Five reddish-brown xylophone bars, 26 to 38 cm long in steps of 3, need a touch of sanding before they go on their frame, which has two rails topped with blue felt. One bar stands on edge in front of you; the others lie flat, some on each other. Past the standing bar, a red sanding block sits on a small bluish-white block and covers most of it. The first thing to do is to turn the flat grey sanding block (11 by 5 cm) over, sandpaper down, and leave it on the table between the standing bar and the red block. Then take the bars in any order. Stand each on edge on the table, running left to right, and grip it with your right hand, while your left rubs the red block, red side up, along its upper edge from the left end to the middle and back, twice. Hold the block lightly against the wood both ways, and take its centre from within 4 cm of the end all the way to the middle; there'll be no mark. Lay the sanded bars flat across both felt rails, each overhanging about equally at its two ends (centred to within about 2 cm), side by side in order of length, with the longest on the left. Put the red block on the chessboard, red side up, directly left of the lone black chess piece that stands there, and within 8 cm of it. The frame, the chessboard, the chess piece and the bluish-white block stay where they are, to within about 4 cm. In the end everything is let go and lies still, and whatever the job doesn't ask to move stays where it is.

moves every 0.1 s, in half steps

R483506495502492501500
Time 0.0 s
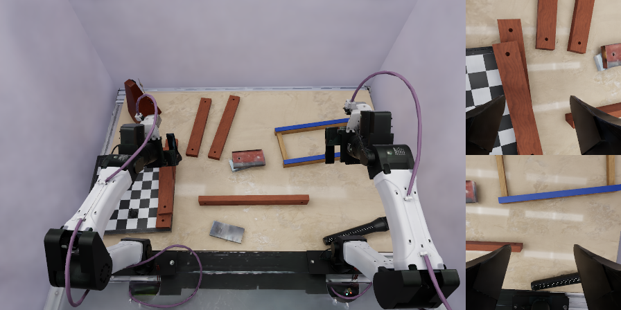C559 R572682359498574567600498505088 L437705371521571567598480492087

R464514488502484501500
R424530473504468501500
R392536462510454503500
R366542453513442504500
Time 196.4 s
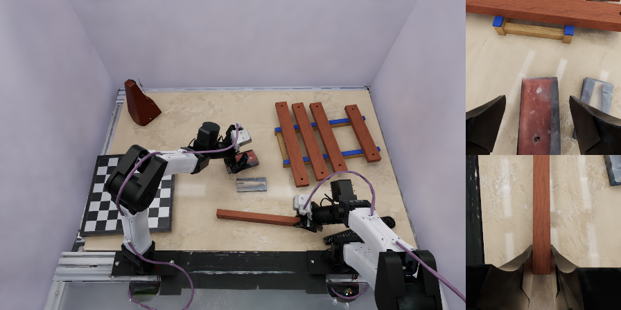C559 R541735323419557511512498599020 L505723382584543533533506406086

R498502499497500503490 L499538498492500506500
L497552495490500508500
L497564495487500509500
L497556495490500508500
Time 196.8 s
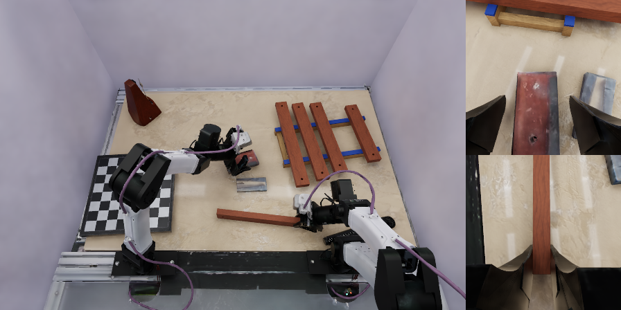C559 R541735322419557511512499599020 L504729381583546531533503406086

L499544496492500506500
L500526500
L502518501
L502516501
L502516501
L502516501
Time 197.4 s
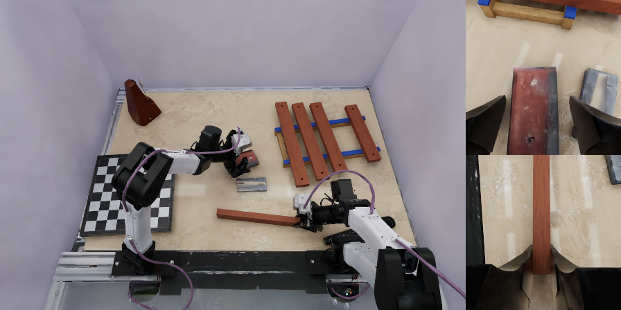C559 R541735322419557511512499599020 L504731381583548530533502406086

L501516502
L501514502
L501506502
L503496505502502499496
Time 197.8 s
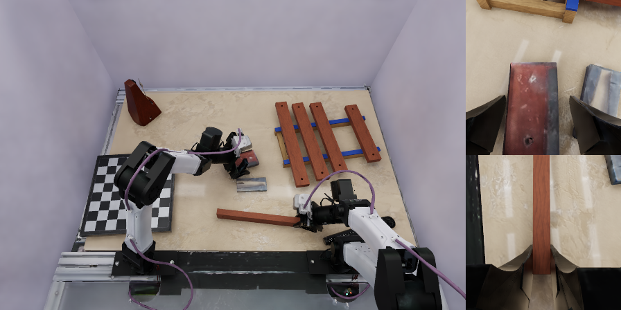C559 R541735322419557511512499599020 L503734381582550529534500406086

L503492505
L503492505502502499460
L505492504502502499460
L505492504502502499460
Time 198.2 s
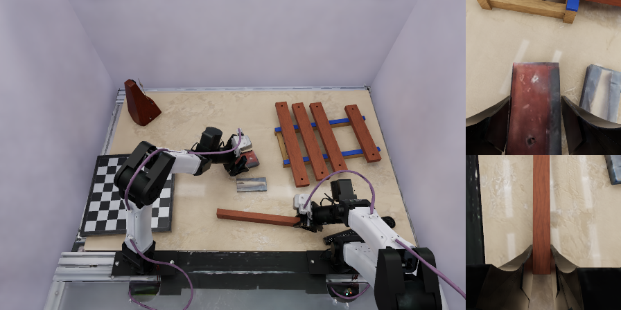C559 R541735322419557511512499599020 L503734381582550529534500406062

L503494503502502499460
L503492503502502499460
L503492503502502499460
L505482504505502497490
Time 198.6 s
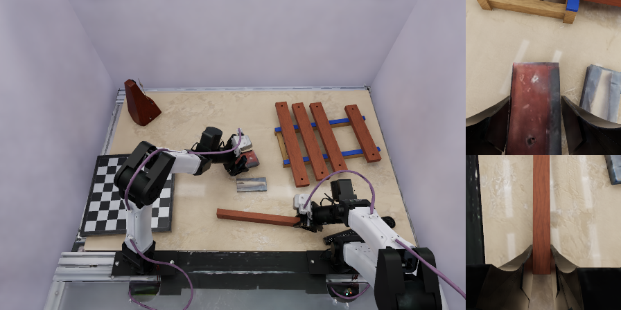C559 R541735322419557511512499599020 L504734381582549530534501406062

L507472506505502495490
L504446499510500492490
L504418495515500490490
L490408460513500491490
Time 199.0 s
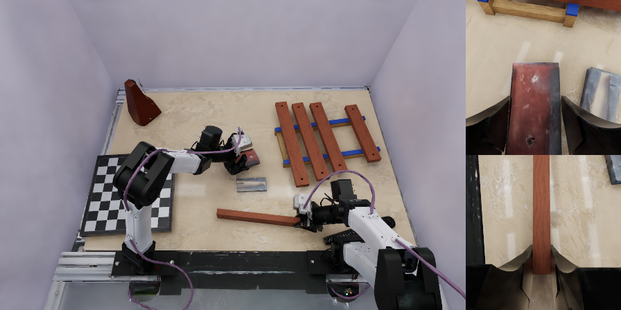C559 R541735322419557511512499599020 L504730381582548531534503406062

L472404428510498492490
L453434377500498500490
L445464348490498506490
L437486337483498508490
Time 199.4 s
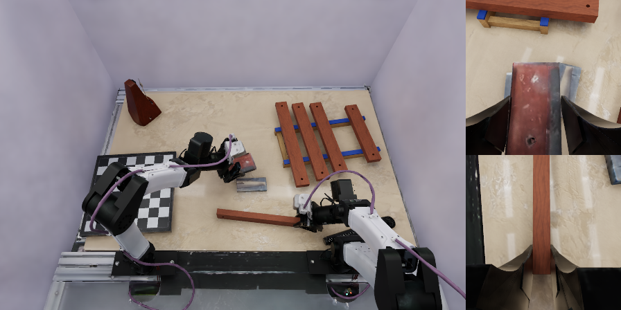C559 R541735322419557511512499599020 L499718365584545531532505405062

L435492339483496510490
L439500354486494506490
L444508364490494506490
L451532385493494502490
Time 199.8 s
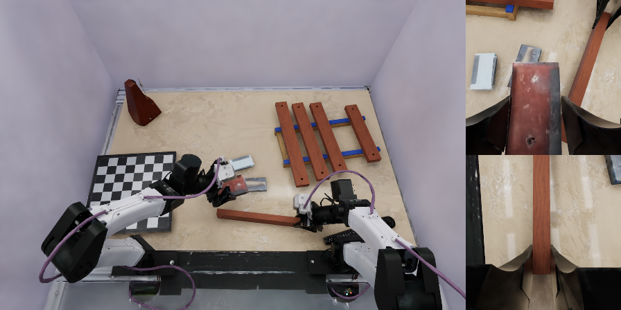C559 R541735322419557511512499599020 L492713345584546528529504405062

L456552403493494502490
L465556430493494504490
L474548451493494504490
L485524479498494499490
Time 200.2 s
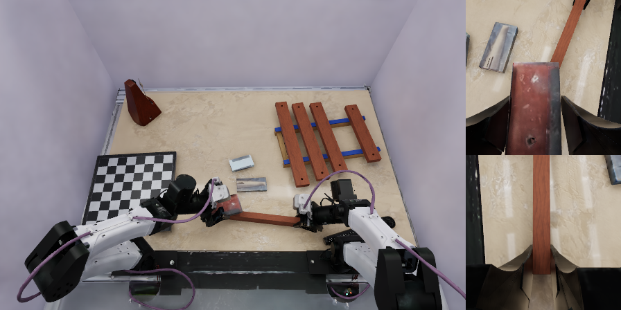C559 R541735322419557511512499599020 L487720330584549525528501404062

L489512493501492498490
L492508498501492498490
L496504501501494498490
L496504499501494496490
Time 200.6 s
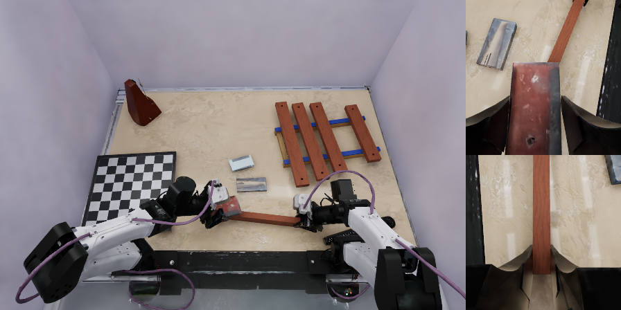C559 R541735322419557511512499599020 L486721330583550525529501404062

L496504499501494496490
L496504499
hold
L501496504
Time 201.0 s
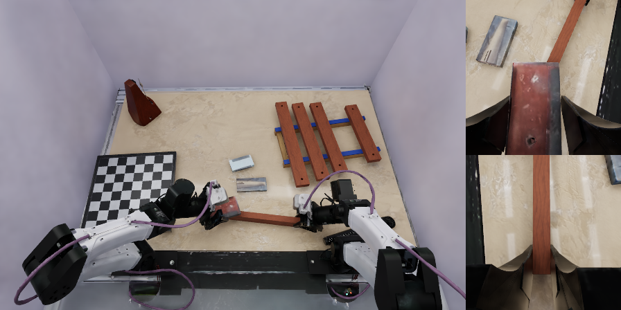C559 R541735322419557511512499599020 L486722330583549527531501405062

L501498502
hold
hold
hold
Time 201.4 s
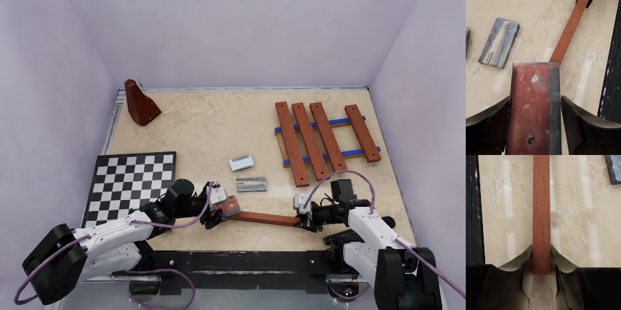C559 R541735322419557511512499599020 L486721330583548528531501405062

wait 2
L503508505503502497490
L506514510508502494490
L498536506503500497490
L492552500499502502490
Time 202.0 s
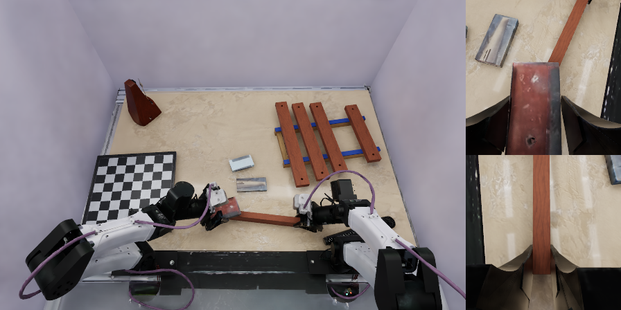C559 R541735322419557511512499599020 L486726330583547528531501405062

L502534499
L515514500499506502490
L531510492496508505490
L548506490496512505490
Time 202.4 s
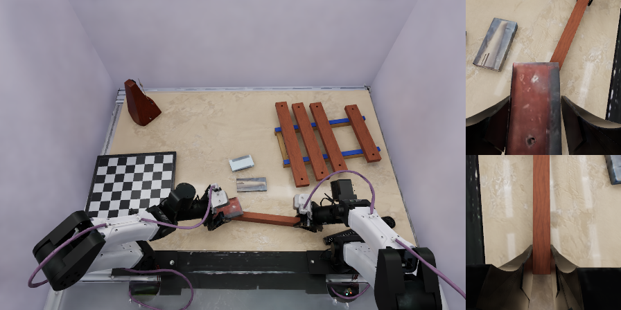C559 R541735322419557511512499599020 L489726330585545527529503404062

L564508487496514505490
L569506490496514505490
L571506492496514505490
L571508492496512505490
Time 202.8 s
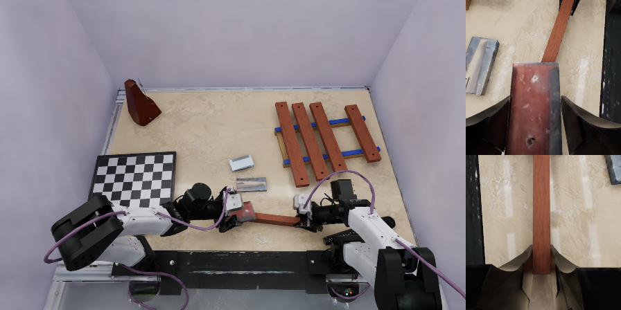C559 R541735322419557511512499599020 L500727327587546519520503402062

L571510492496512505490
L571510492496510505490
L572512495496510507490
L571514497496510507490
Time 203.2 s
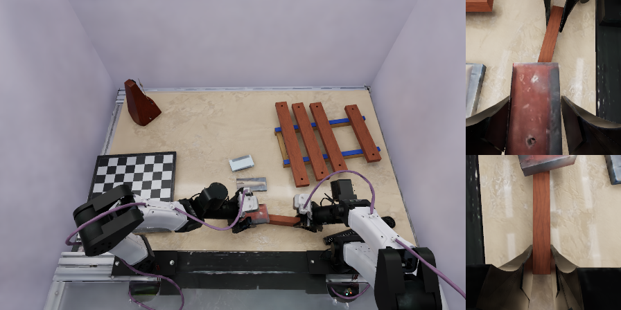C559 R541735322419557511512499599020 L511727326588545512513503401062

L571514497496510507490
L569514496496508507490
L559514498496508507490
L549514497496506507490
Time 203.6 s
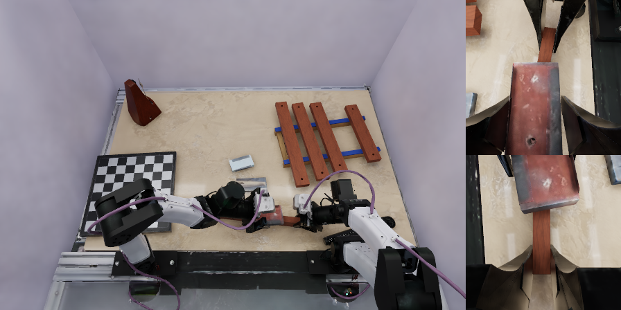C559 R541735323419557511512499599020 L522727325589545508507503400062

L510518503496500505490
L480520505496496505490
L440526508496492507490
L408532510496488507490
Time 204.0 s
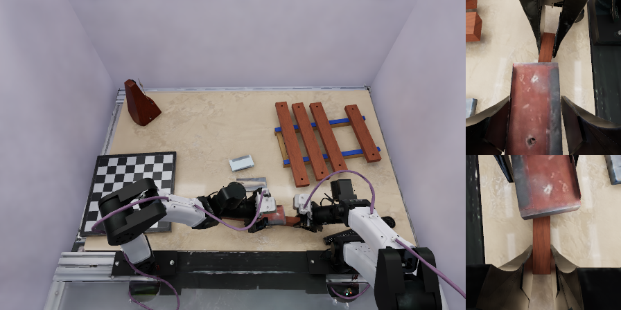C559 R541735323419557511512499599020 L521726325590543508508503400062

L383538511492484512490
L378538512492482514490
L378542508491482516490
L375546503491482518490
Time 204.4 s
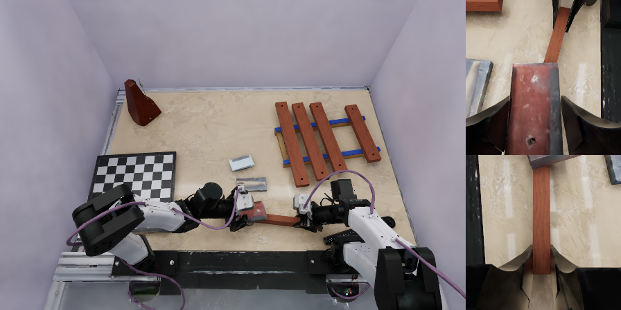C559 R541735323419557511512499599020 L505727328589542517518503402062

L373546500488480520490
L372548498488480522490
L391542497488482520490
L407536497489486518490
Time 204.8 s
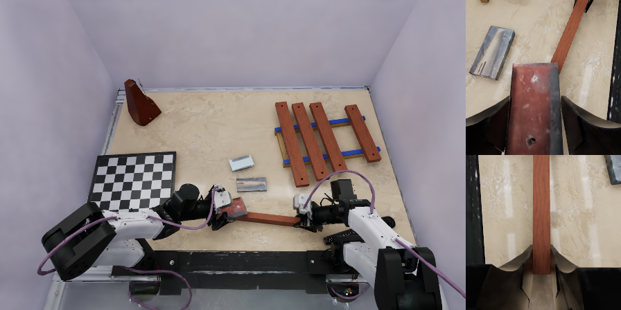C559 R541735323419557511512499599020 L491726331587542527529503404062

L453528491489494516490
L487522488492502514490
L526516482493512511490
L550510485493516509490
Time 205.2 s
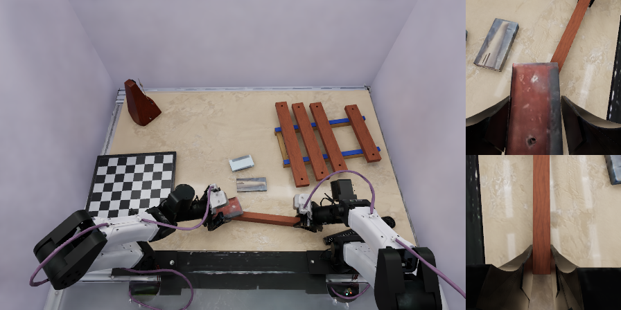C559 R541735323419557511512499599020 L489727330586543528530503405062

L564510485493516509490
L570510488495516509490
L570512488496514507490
L569514490496514507490
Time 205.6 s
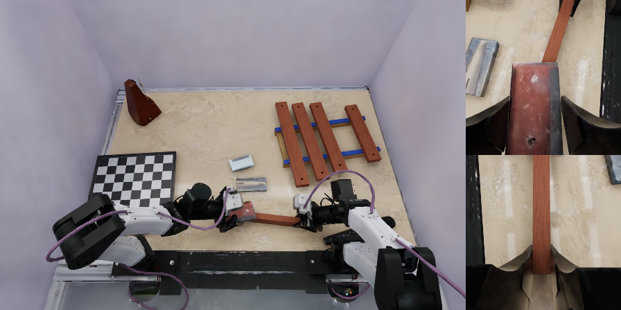C559 R541735323419557511512499599020 L500727327588545519520502402062

L569514492496512507490
L567516491495510509490
L568518494495510509490
L568518496495510509490
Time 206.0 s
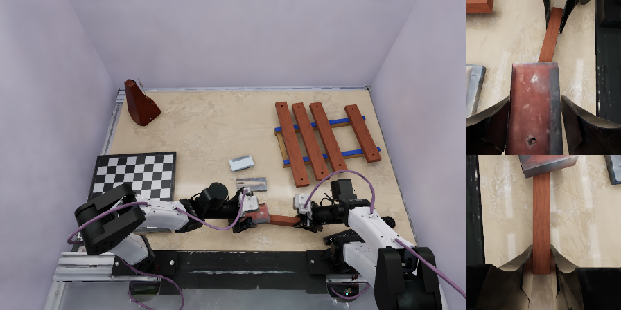C559 R541735323418557511512499599020 L511727326589545512512502401062

L568518496496508507490
L568520496495508509490
L555520495495508509490
L547520496495506509490
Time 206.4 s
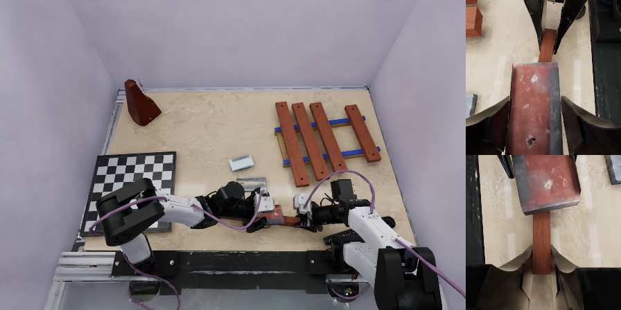C559 R541735323418557511512499599020 L522727325589544508507503400062

L508522502496500507490
L478526504498496508490
L438530508495492509490
L406536509495488509490
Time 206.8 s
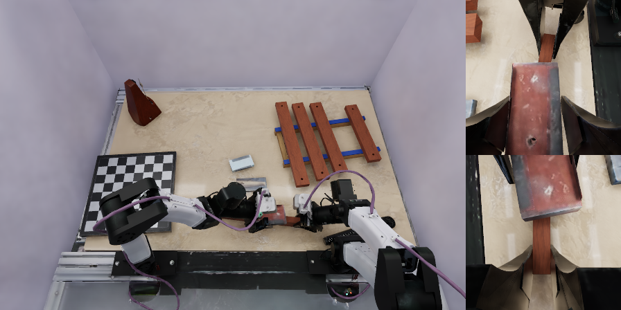C559 R541735323418557511512499599020 L522726325590542508508503400062

L381542511494484515490
L375544511492482514490
L376546507491482518490
L374548505490482520490
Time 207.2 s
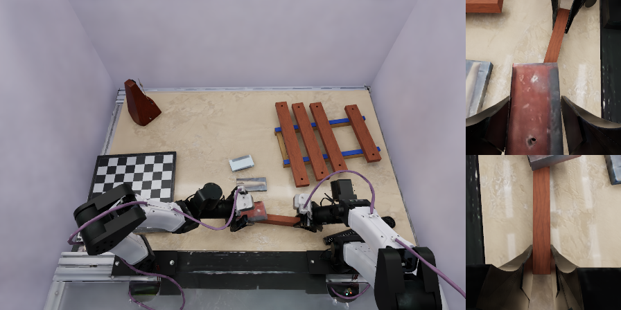C559 R541735323418557511512499599020 L506727328590541517518503402062

L373550502490480522490
L372552498488480522490
L384556493485482523490
L396560486483484524490
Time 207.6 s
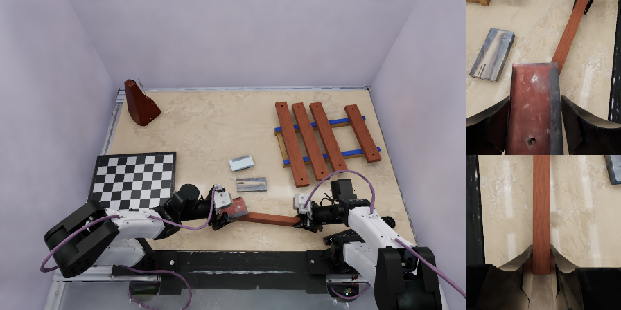C559 R541735323418557511512499599020 L492727331587541527528503404062

L425546479480492526490
L443532474478496527490
L466502480484500520490
L484472491492502512490
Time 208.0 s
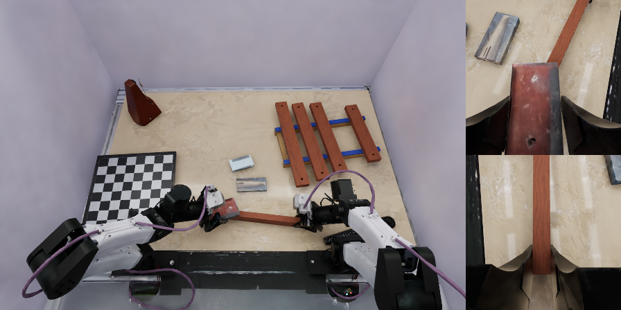C559 R541735323418557511512499599020 L485726330584544530532502405062

L492474500495502509490
L498480506498502506490
L497494503498502508490
L497500503496502507490
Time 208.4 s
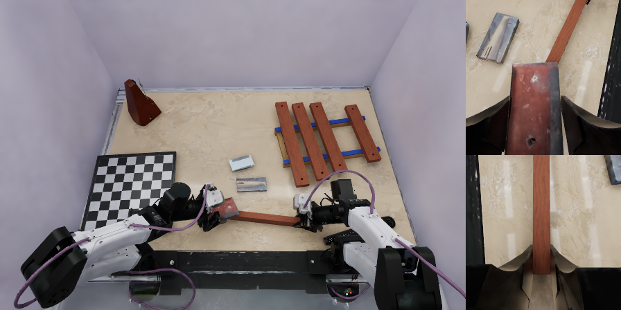C559 R541735323418557511512499599020 L484724329583547529532501405062

L498496506
L502492509
L504490507
L503496503
